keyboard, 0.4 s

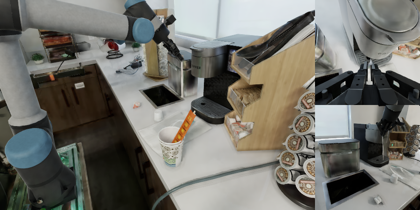R 80 216 789, 60 80 -1, 17 -14 -98, 5. Camera 497, -4 50 87, 100 9 0

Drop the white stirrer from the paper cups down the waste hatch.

> a91 f23 w120 i8 q7 l6 x5
